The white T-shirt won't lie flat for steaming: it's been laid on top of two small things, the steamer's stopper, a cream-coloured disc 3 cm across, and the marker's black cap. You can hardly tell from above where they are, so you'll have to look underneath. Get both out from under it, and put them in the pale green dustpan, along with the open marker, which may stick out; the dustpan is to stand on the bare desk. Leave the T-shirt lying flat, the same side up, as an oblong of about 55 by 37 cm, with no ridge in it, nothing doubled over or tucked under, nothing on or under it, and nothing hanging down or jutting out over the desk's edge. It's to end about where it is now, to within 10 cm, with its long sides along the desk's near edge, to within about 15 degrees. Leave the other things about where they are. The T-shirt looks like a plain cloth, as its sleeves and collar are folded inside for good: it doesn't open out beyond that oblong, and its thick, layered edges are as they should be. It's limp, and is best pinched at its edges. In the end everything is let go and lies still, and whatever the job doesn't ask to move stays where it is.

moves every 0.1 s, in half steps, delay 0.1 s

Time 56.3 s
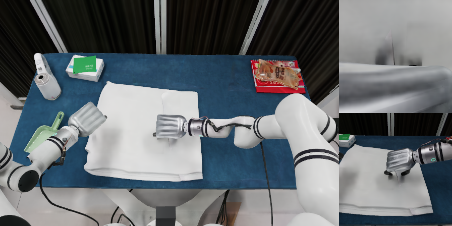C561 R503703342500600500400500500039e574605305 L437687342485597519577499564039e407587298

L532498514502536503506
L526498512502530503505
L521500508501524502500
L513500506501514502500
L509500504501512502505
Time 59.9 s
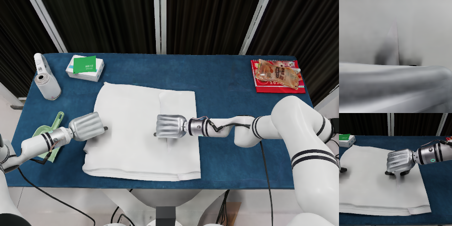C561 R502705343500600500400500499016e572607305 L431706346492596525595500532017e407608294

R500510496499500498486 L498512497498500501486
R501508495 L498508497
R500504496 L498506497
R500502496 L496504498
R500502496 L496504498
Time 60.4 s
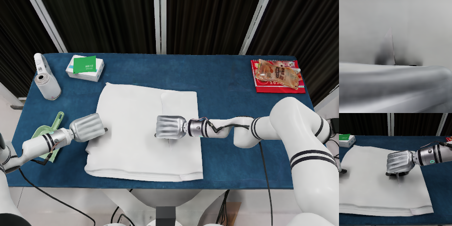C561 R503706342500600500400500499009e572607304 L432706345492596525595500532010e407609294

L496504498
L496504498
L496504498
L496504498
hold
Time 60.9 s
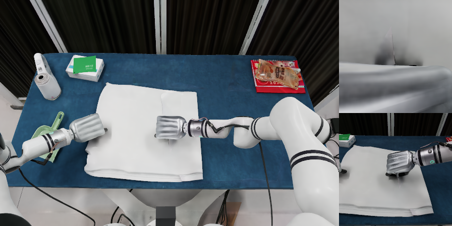C561 R502706342500600500400500499009e572607304 L431707345492597525595500532009e407609293

hold
hold
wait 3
R501486502503500501496 L500494500
R501468502505500501496 L500490500
R509444504508502502496 L501490502
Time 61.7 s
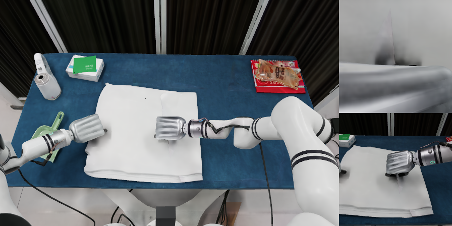C561 R502703341500600502400500498009e574605304 L431707345491597524595501533009e406609293

R515430505511502503496 L502492503
R513456506507502500496 L503494505
R517456506507504500496 L503494505
R528442504511506503496 L505494504
R526444505508508505496 L505494504
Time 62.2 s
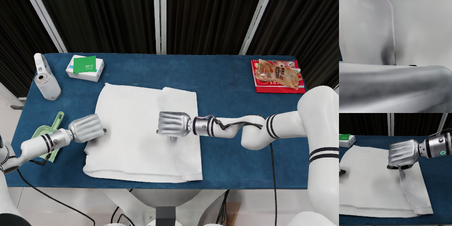C561 R506690341498599510400498500009e583596303 L431706345491597524595501532009e406608294

R534450506507508503496 L504496502
R541446503508508502496 L504498502
R541452506508508502496
R546458507507510503496
R555458507507512503496
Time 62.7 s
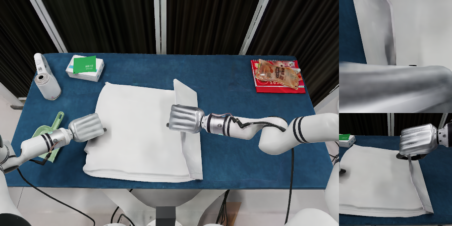C561 R515680341497599515400497505009e593589297 L431706345491597524595501532009e406608294

R548466506507510503496
R552472506507510503496 L501500502
R562476507505512504496
R558484507504512502496
R558494507502512503496 L501500502
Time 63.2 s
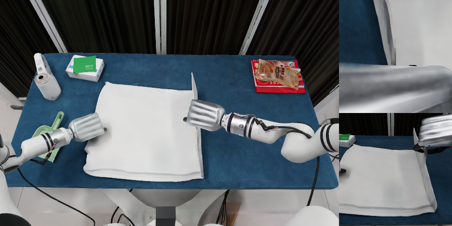C561 R530673342497598520401494516009e602584289 L431706345491597524595501532009e406608294

R563500509501512506496 L500500504
R559502509502510503496 L500500504
R556510508500510504496
R560520511499512505497 L499502503
R555522509499510503497 L499502503
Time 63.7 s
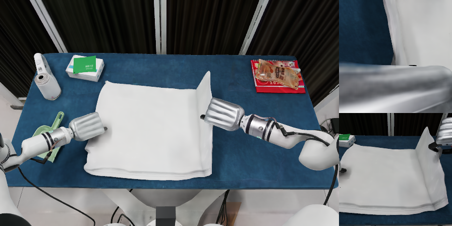C561 R545676344494598519404489526009e606586285 L431705346491597525595500532008e407608294

R546528507498508504497 L499502503
R550538510494508506497 L500500504
R542534508495506503497
R532538507497506502497 L499500503
R535548507493506504497 L499500503
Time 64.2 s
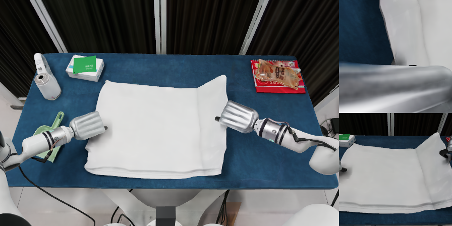C561 R555684345491599515406487533009e607593284 L431705347491597525595500532008e407608294

R531542505494504501497
R518542503494502501497 L499502503
R515546505492502502497
R511542503494502501497
R504532502497500502496
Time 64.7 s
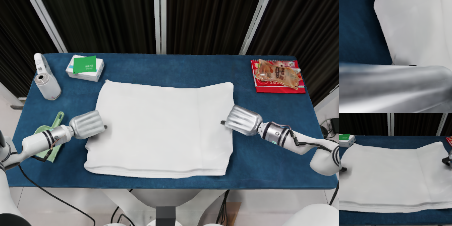C561 R562696346491599508408489537009e604603284 L431705348491596525595501532008e407608294

R501528502497500502496
R498526501497500502496 L503500498
R497520502 L502500499
R494510501
R494508501498498501496
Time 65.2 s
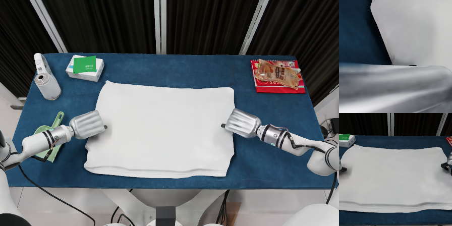C561 R564703346491599505408490538009e602610285 L431706348491597524595501533008e407608294

R494508501
R494510501498498501496
R494512501
R494510501498500501496
R494504501
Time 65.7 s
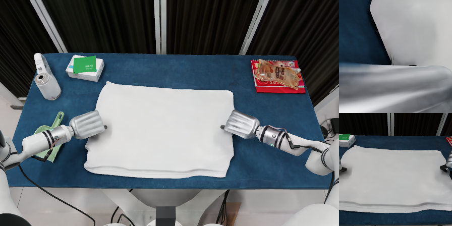C561 R564706346491600503408491538009e600612285 L431706348491597524595501532008e407608294

R492498502
R492496502
R492496502
R493494504
R493494504
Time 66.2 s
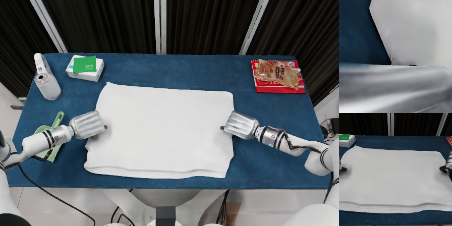C561 R564706346491600502408491538009e600613285 L431706348491597524595501532008e407608294

R493494504
R497496502
hold
hold
hold
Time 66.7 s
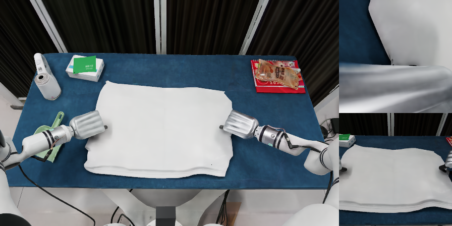C561 R563706346490599502408490538009e600613285 L431706348491597524595501532008e407608294

hold
L500494500
L500488500
L505456501
L511426503
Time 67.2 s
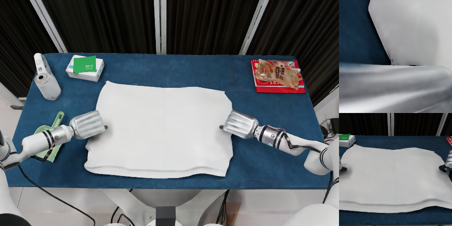C561 R563706346490599502408490538009e600613285 L432703347491597524595501532008e407603296

L530408508
L544406507499498498498
L564410506
L573418505
L574442503
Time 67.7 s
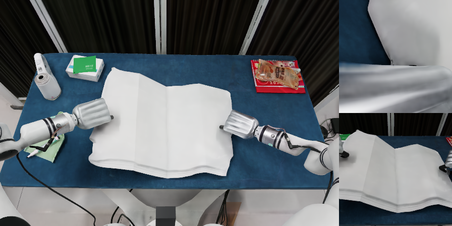C561 R563706346490599502408490538009e600613285 L445681347491597524595501532008e411582301

L567460502
L561472501498496501498
L567482502
L571492502
L570498500
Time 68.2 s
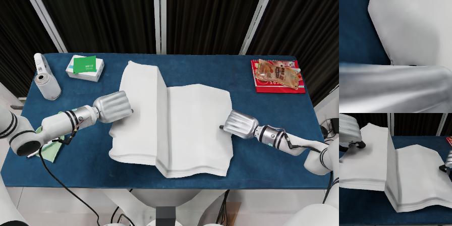C561 R563706346490599502408490538009e600613285 L463674348491597524595501533008e418574303

L569512499
L566522498
L565528496
L559538497
L555550498
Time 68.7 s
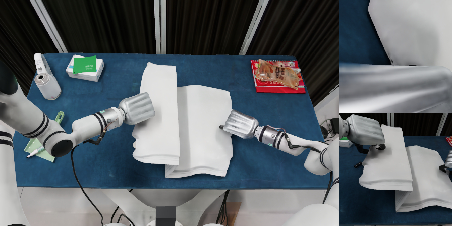C561 R563706346490599502408490538009e600613285 L480679348491597524595500533008e428580308

L550552498
L543558498498496501498
L537566499
L530566499
L518570499
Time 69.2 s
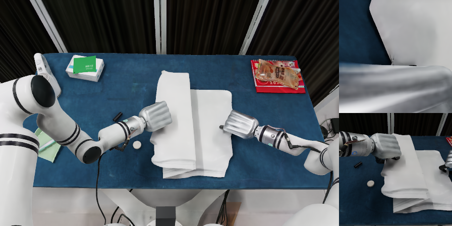C561 R563706346490599503408490538009e600613285 L492691348492597525594499533008e436592310

L511576498499498503498
L499560498
L487542498
R504502502 L482522501498496504540
R504502502 L479514501498496504540
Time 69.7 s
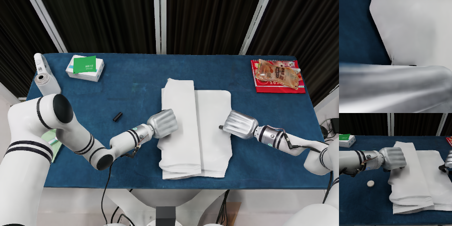C561 R562705346490599502408489538009e600613285 L496702347493597525595499533014e439602309

R505502501 L469468500498496504528
L464418503501498502509
L442428504501496502508
L429460498500498500507
L424482494498498501505
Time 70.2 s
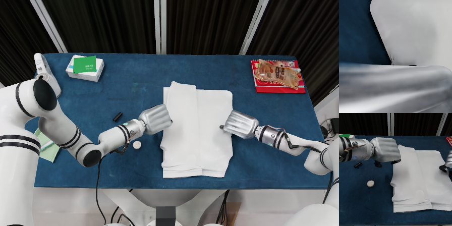C561 R563706346491600503408490538009e600613285 L487691345492597524594500533042e433593309

L422490498501498502507
L421496496501498502507
L416502492501496502505
L417500494501496502508
L417500494501498502508
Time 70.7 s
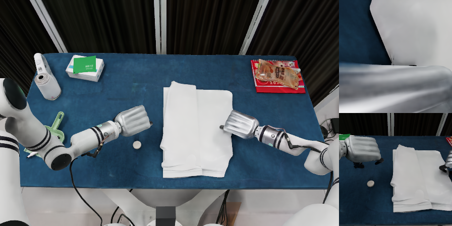C561 R563706346490600503408490538009e600613285 L469690343492597524594500533047e422590306

L422500498501498502505
L444500500
L454500502501498502507
L458498500501498502507
L456500501502498503506
